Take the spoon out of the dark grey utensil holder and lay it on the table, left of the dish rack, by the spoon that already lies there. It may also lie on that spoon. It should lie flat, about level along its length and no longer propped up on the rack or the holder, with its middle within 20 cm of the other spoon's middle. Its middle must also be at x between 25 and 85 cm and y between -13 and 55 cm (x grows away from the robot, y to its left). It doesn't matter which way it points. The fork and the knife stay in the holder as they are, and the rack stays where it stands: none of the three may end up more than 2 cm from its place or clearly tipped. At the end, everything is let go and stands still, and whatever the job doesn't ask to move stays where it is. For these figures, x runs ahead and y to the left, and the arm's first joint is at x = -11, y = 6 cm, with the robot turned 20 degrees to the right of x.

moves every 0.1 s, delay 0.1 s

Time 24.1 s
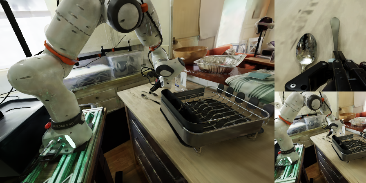C526 R512608461447573542563501577005e483479372

R507505501498499496495
R506504500498499496495
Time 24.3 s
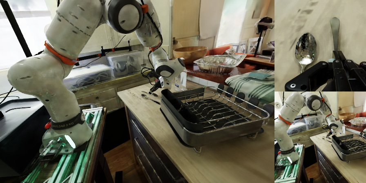C526 R513608461447573542563501577005e483480372

R506504500498499496495
R505503500499499497495
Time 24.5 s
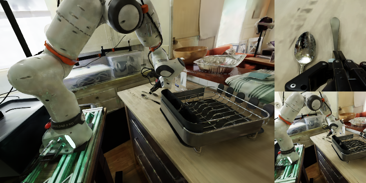C526 R513609461447574542563501578005e483480372

R503502500
R502501500
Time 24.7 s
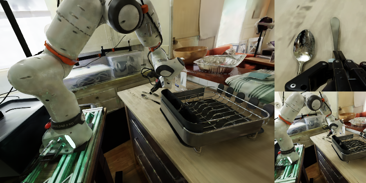C526 R514609461448575541562500578005e483480372

hold
hold
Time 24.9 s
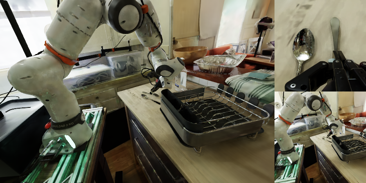C526 R514609461449575541562500578005e483480372

hold
hold
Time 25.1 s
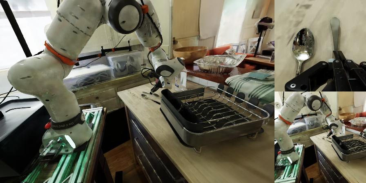C526 R514609461449576541562500578005e483480372

R499500500499500501530
R499500500500500500530
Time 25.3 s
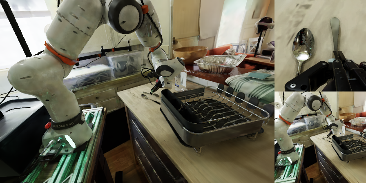C526 R514609461449576541562500578006e483480372

R499500500500500500529
R499499500500500500519
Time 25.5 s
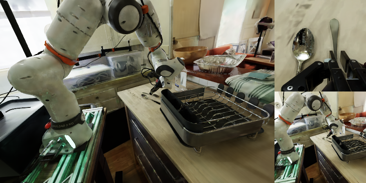C526 R514610461449576541563500578022e483480372

R499499500500500500509
hold
